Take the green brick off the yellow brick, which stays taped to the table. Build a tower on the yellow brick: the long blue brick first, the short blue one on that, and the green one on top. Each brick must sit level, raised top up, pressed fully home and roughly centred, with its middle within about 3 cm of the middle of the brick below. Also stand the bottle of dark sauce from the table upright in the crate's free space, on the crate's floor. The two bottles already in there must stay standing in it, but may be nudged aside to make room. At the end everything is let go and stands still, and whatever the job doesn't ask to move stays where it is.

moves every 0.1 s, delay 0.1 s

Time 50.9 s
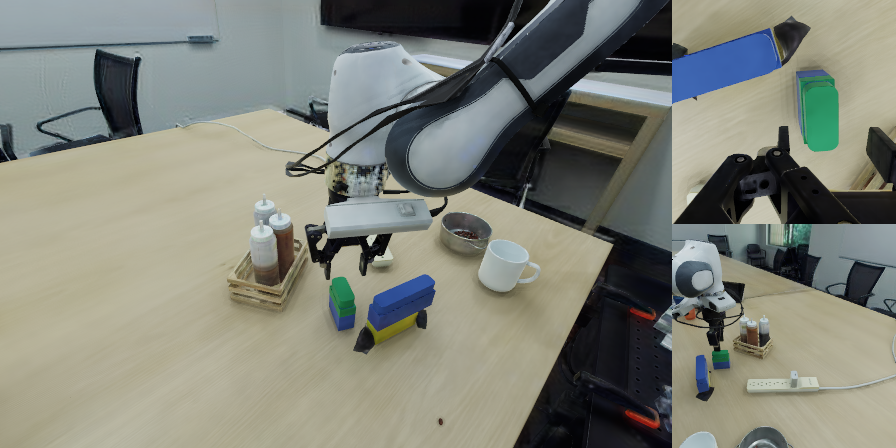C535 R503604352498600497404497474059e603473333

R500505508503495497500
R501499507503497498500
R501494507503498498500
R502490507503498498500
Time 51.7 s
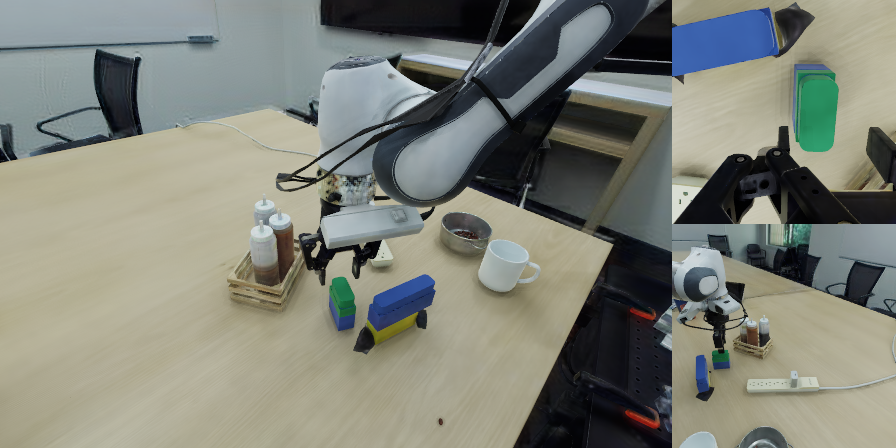C535 R502606354499600499405499468059e600476334

R505493501
R504495500
R503497499
R503499499
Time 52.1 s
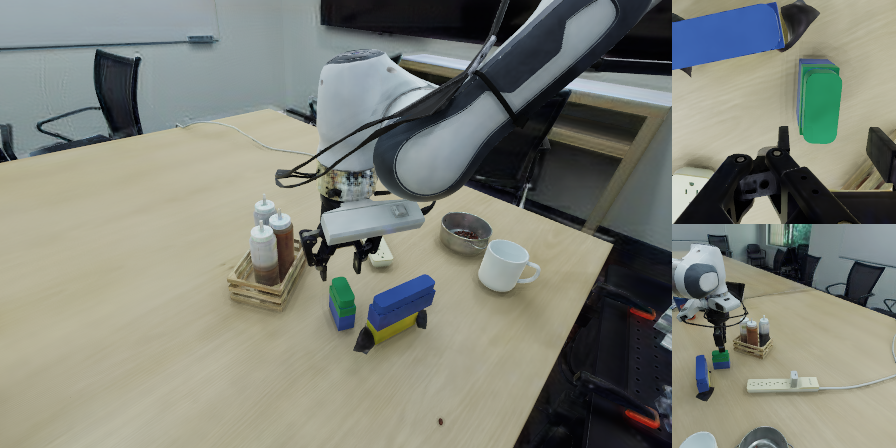C535 R502605354500600500405500469059e601476334

R503501498
R503501498
R503501499
hold
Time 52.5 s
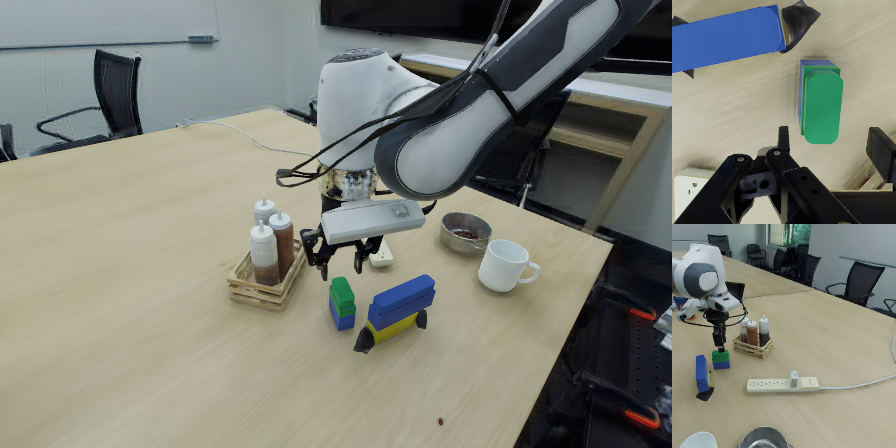C535 R503605354501600500405501469059e601475334

hold
hold
hold
hold
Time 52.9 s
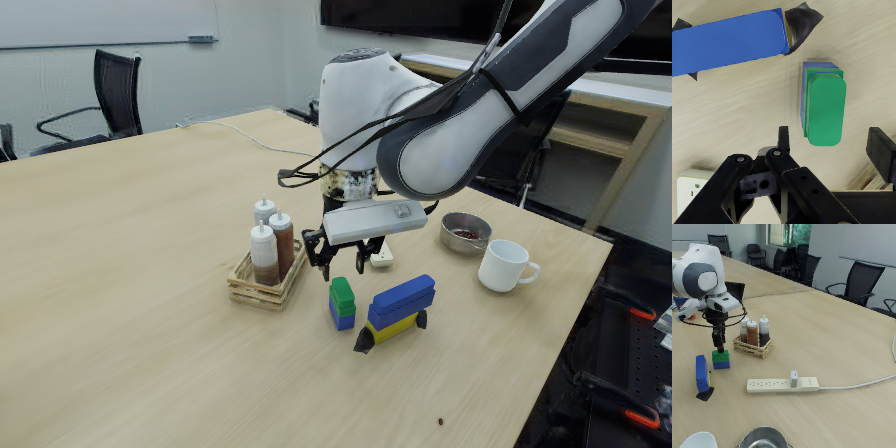C535 R504605354501600500405501469059e601475334

R498501500
R498501500
R498501500
R498501500
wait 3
R499510501
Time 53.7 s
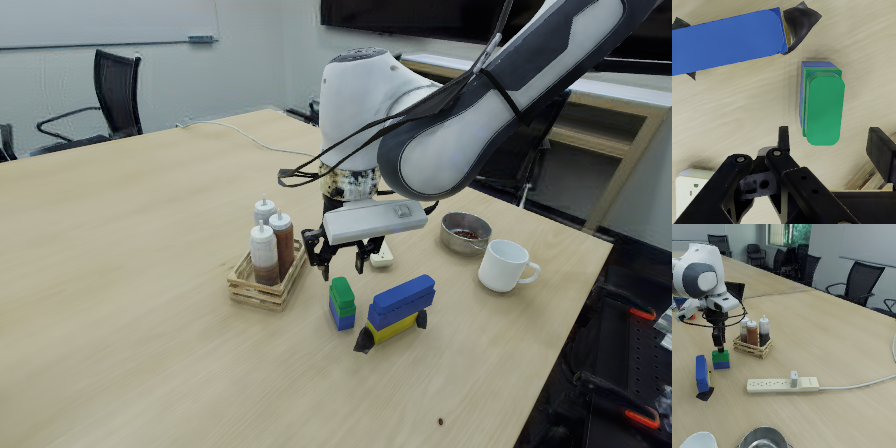C535 R503605354500600500405500469059e601475334

R499520501
R499534502
R498546502500501500500
R497549503
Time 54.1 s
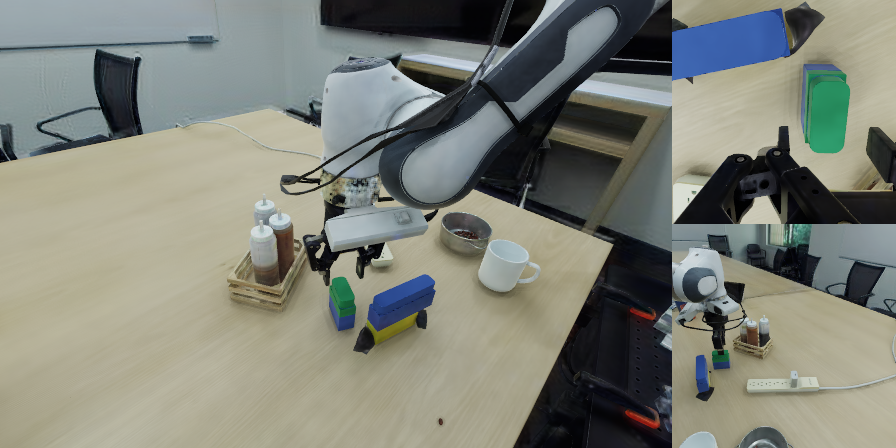C535 R504610354500600500405500469059e600477334

R496547503
R494537503
R492528504
R490516504
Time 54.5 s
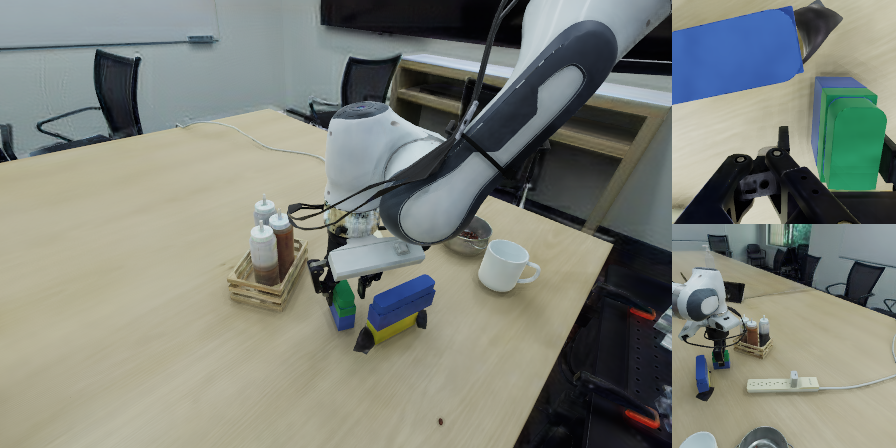C535 R506622353500600500405500470059e596482335

R490509504
R490505504
R491505504
R492505504
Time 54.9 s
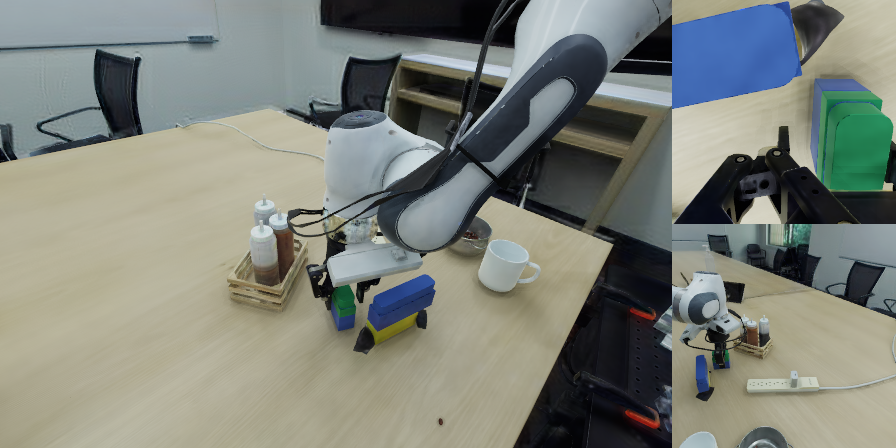C535 R505623353500600500405500470059e595484336

R493506504
R494506504
R496505502
R498503501
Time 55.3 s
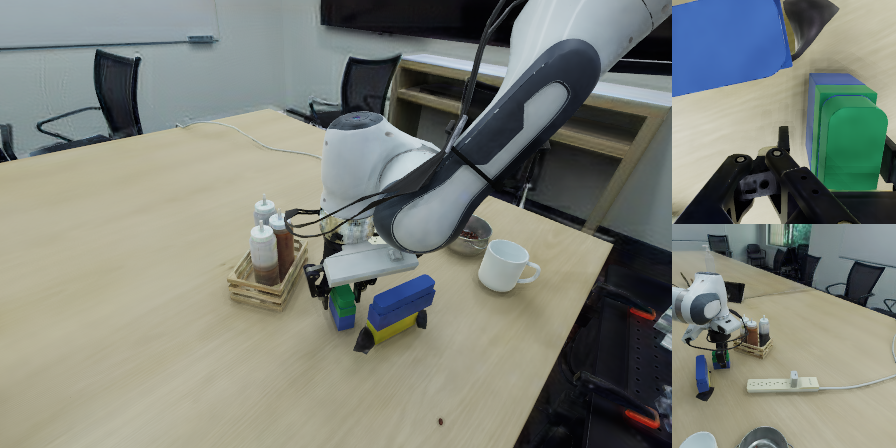C535 R503624354499600500405500470059e594485336

hold
hold
R502497500
R502497500
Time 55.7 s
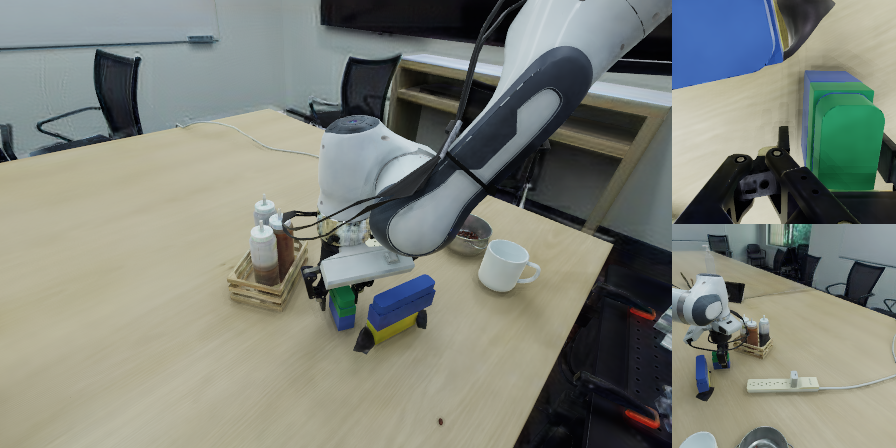C535 R502625355499600500405499470059e594486336

R503498500
R503498500
R502498499
R502498500
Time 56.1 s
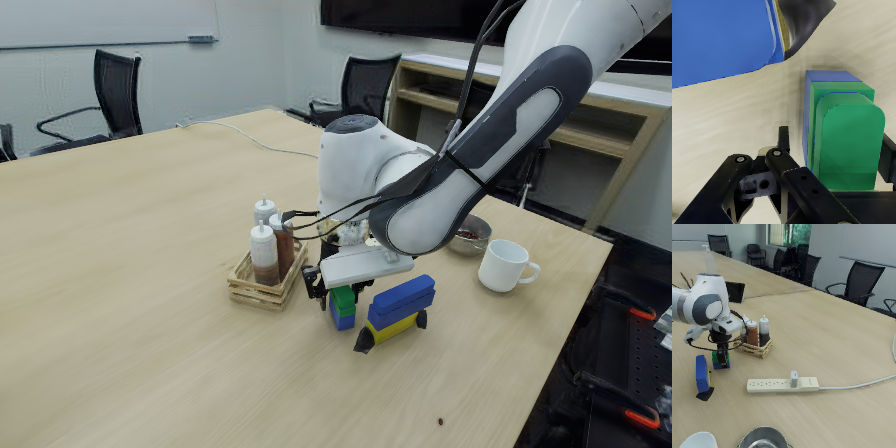C535 R503625355500600500405500470059e594486336

R502498500
R501498500
R502498500500501500460
R502498500500501500460
R502498500500501500460
R502498499500500500460
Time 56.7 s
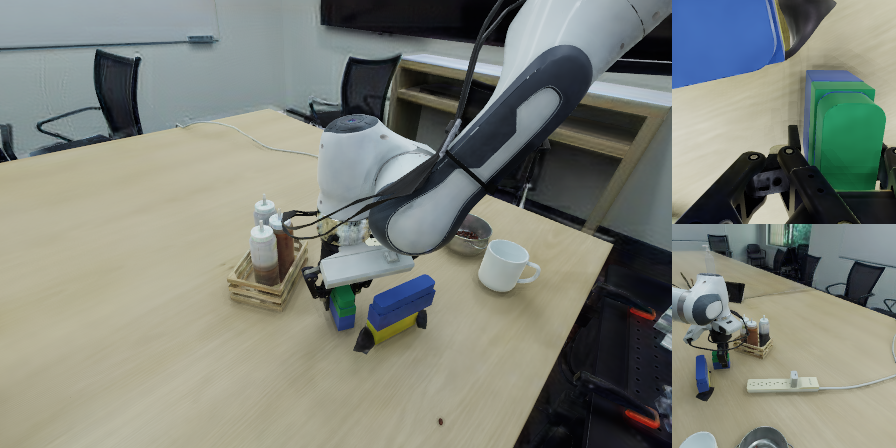C535 R503624355500600500404500470037e594486336

R502499499500500500463
R502499499500500500468
R503488499500500500468
R503477499500500500468
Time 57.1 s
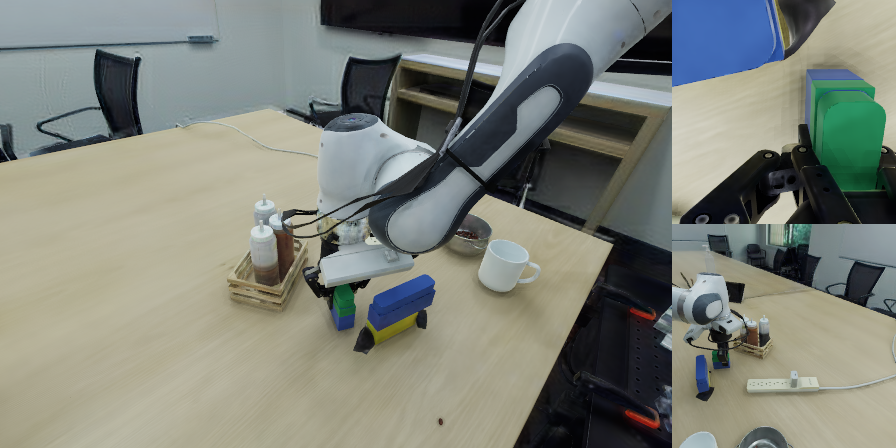C535 R503624355500600500404500470032e595485336

R503453499
R504433498
R514426495499507500490
R524428490498514500490
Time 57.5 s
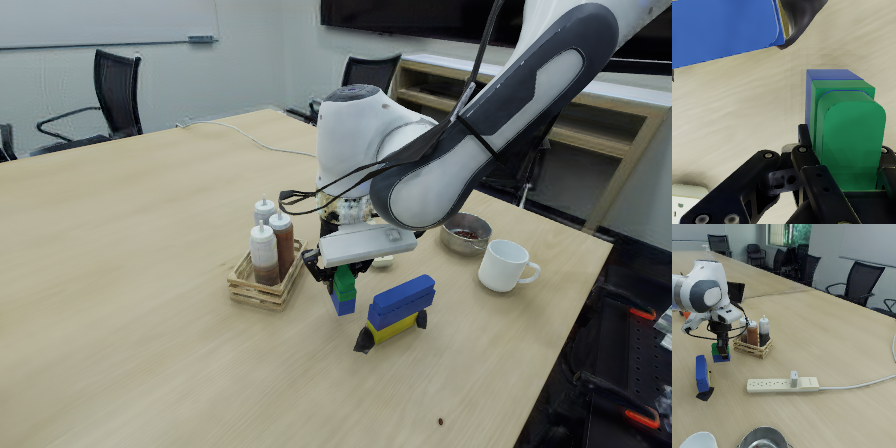C535 R503609356500600502404501472032e599478334

R532447487497529501490
R536465486497541501490
R539481486498549501490
R541490486498552501490
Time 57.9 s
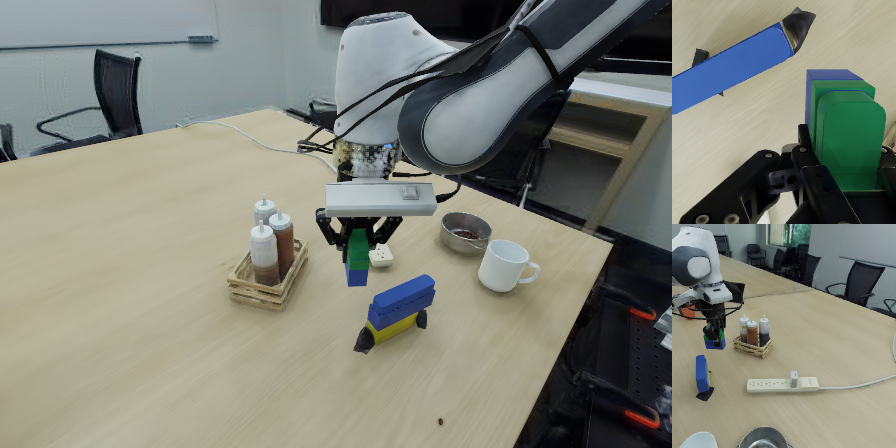C535 R511594354501600502400501506032e609466329

R541494486498554501490
R540494486499554503490
R538494487499553504490
R536493487499551504490
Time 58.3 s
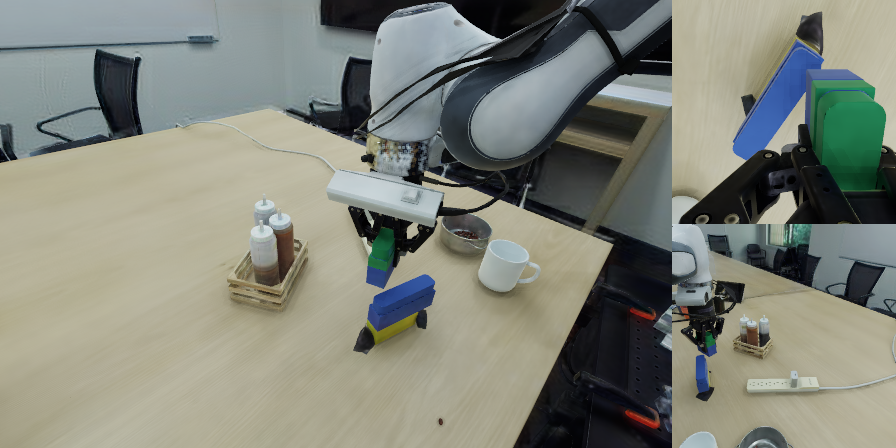C535 R524593351504600501418502558032e616460325

R529499489499542504490
R522504491499534504490
R511512493499522504490
R502518495499512504490
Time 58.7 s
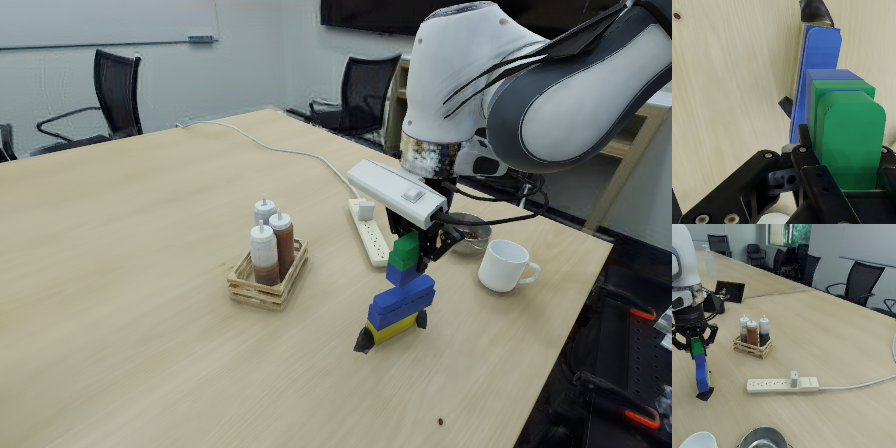C535 R534593349504600501445501584032e621456322

R496515497499506504490
R492511498499503504490
R489508499499502504490
R488506499499502504490
